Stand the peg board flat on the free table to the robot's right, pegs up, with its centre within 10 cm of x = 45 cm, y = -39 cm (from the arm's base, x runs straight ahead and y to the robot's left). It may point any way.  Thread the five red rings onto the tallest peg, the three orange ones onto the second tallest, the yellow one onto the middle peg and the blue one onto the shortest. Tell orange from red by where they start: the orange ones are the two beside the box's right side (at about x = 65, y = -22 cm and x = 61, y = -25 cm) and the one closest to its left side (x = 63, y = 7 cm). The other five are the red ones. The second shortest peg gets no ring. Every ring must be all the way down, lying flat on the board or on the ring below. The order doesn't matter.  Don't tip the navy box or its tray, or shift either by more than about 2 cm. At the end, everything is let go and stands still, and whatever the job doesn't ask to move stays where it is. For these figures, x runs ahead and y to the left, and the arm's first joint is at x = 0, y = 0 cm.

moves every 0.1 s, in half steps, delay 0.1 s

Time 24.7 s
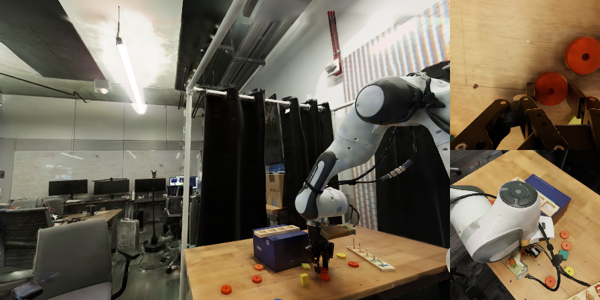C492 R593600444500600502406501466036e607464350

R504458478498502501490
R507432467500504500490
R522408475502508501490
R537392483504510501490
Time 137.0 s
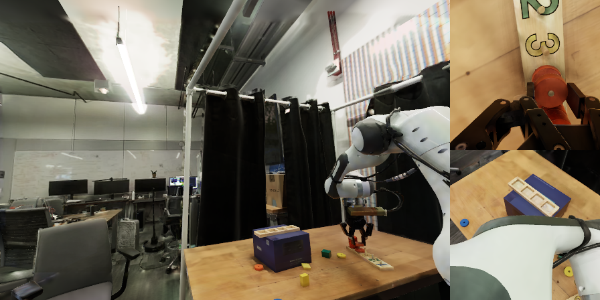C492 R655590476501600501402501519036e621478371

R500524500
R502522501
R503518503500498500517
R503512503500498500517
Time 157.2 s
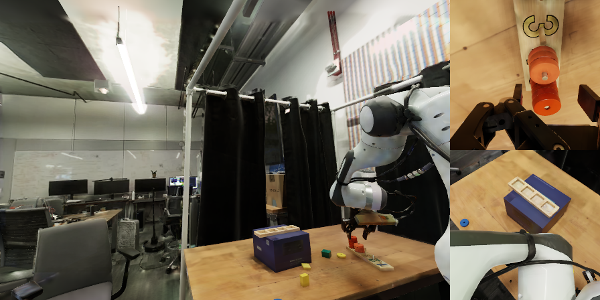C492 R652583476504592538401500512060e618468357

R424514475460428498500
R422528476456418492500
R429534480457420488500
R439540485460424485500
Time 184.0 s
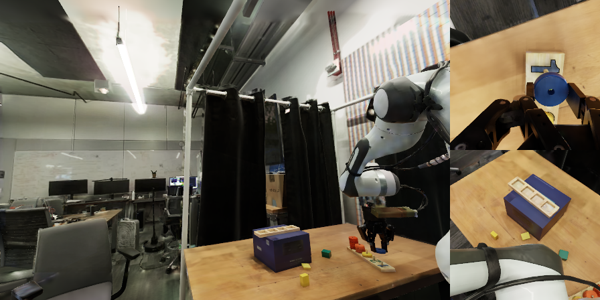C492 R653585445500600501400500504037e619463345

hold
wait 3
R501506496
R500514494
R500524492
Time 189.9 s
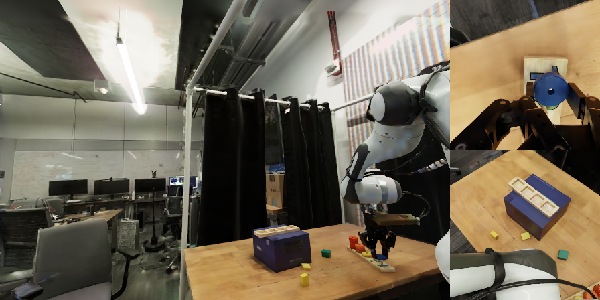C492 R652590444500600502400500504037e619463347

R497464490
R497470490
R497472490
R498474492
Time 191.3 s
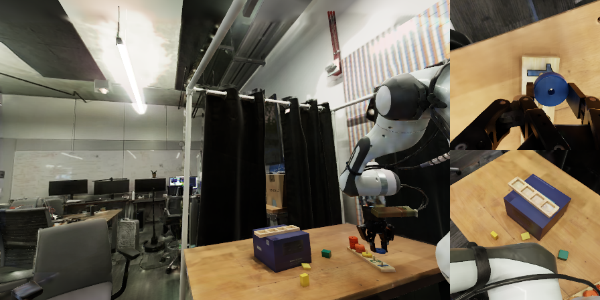C492 R652584443500600500400500504037e619462343

R502504501
R502502501
hold
hold
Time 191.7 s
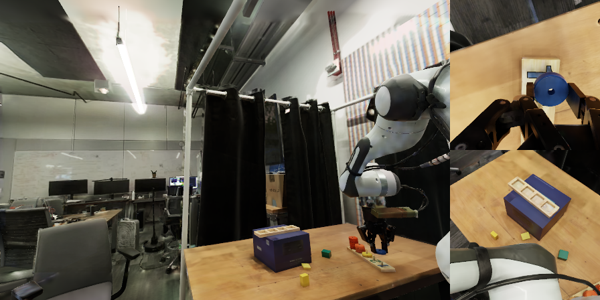C492 R652585443500600500400500504037e619462344

R503500503
R503506503
R503514503
R503524503
R502532501
R502534501
R502532499
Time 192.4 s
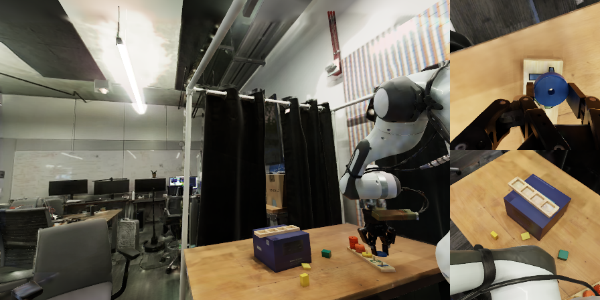C492 R652588443501600500400501504037e619463345

R502524501
R501518502
R499512502
R499508502
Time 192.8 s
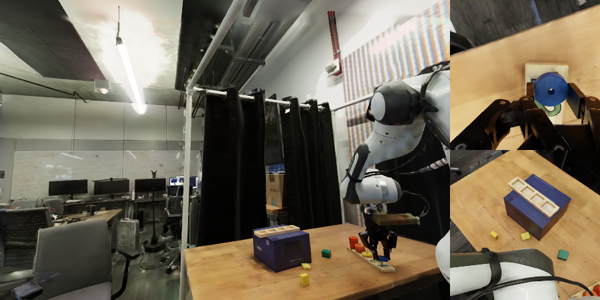C492 R653591442502600499400502504037e619463347

R499504502
R497504503
R497504505
R497504505
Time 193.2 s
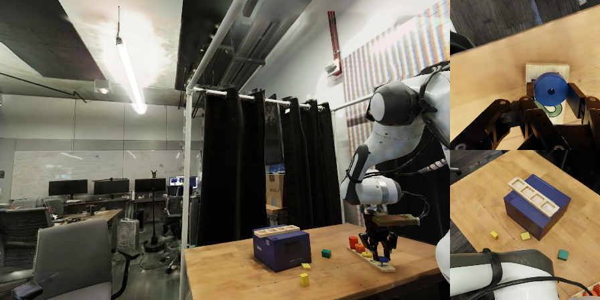C492 R653592442502600499400502504037e619464348

R499504502
R499504502
R499504502
R501504502
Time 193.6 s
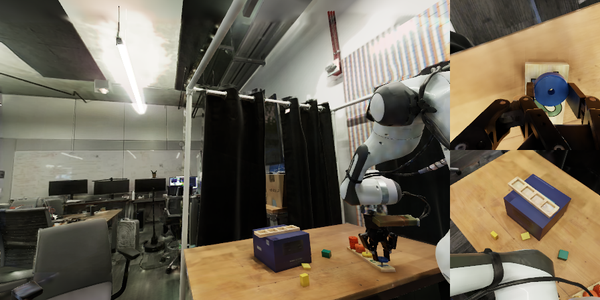C492 R652592443501600500400501505037e619464348

R501504502
R502504501
hold
hold
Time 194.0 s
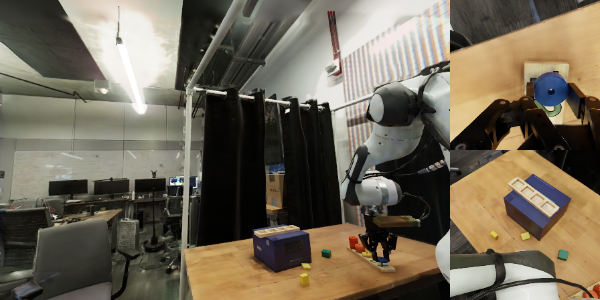C492 R652593443501600500400500504037e619464349

R501502502
hold
R501502502
hold
R501502502
hold
R501502502
R501502502
R499506502
R499508502
R499512502
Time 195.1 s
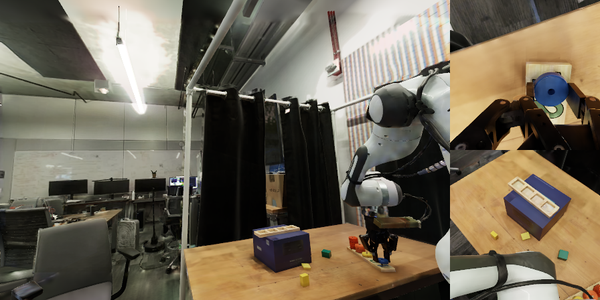C492 R653594443501600501400500504037e619464349

R499514502
R499514502
R498514501
R498510501
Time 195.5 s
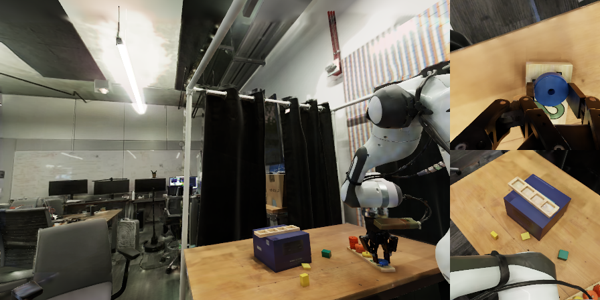C492 R653595443500600501400500504037e619464350

R498504501
hold
hold
hold
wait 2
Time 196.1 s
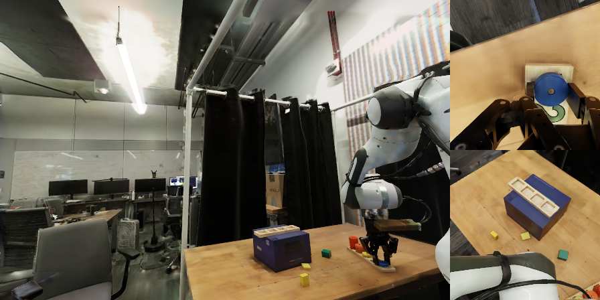C492 R653596443501600500400501504037e619465351

hold
hold
R500498500502500499517
R500498500502500499517
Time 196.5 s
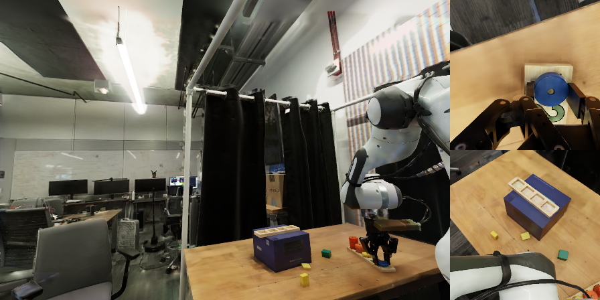C492 R653596443501600500400501504037e619465351

R500498500500500500517
R499498498500500500510
hold
hold
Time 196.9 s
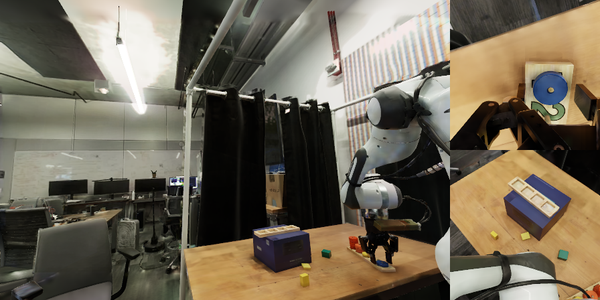C492 R653596444501600501400501504053e619465351

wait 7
R499490498
R499480498
R499454496
R499432496
R499398498498500501531
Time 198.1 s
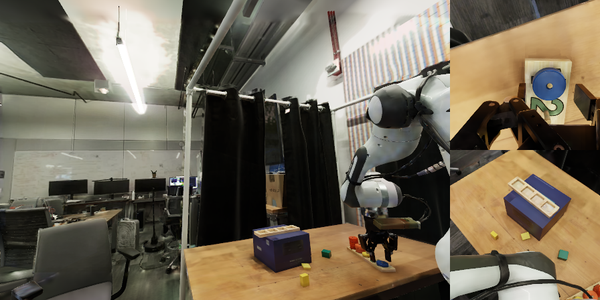C492 R653592444500600502400500504053e619464348

R502372501498500499531
R506358519498502499528
R509356537497504497519
R511374549495506497510
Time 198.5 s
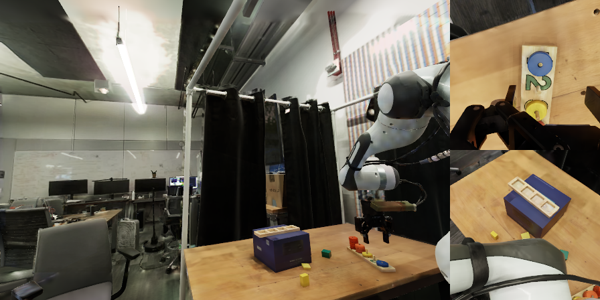C492 R652576446499600503400499502077e619461341

R512396555494506495500
R510424553493506496500
R509442550493506496500
R508466541493506496500
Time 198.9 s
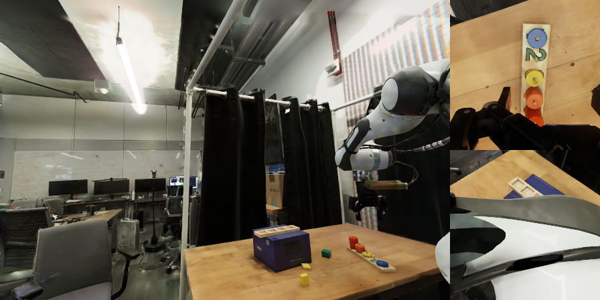C492 R653558452498600504400498503084e619461339

R509482535493506496500
R506498525493506496500
R503506518493506496500
R502510514493506496500
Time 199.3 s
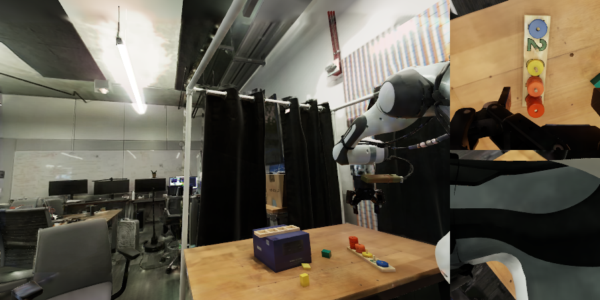C492 R654554456499600504400499503084e619461341

R502510512493506496500
R503508510493504496500
R503508510493504498500
R503506510495504497500
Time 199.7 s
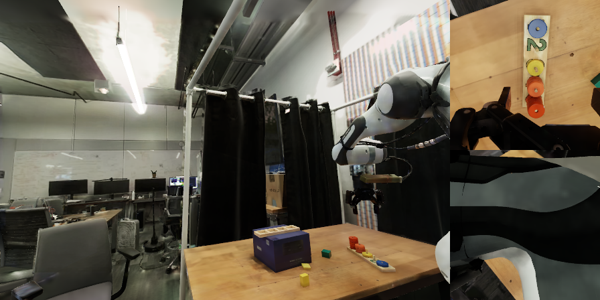C492 R653554456499600503400499504084e619462342

R504506507
R503504503
hold
R503498497
